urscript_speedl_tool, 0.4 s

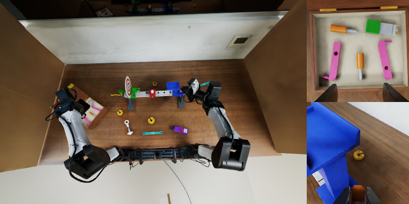R 182 700 349, -71 38 60, 64 0 76, 13. L -438 713 215, -34 91 23, 57 0 82, 40. Camera 909, -1 94 35, 100 1 0

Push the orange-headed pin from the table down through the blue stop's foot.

speedl(in_tool([-0.011, 0.007, -0.003, 0.00, 0.00, 0.00]), a=5) # right
rq_move(255) # right
speedl(in_tool([0.000, 0.000, 0.000, 0.00, 0.00, 0.00]), a=5) # left
rq_move(145) # left
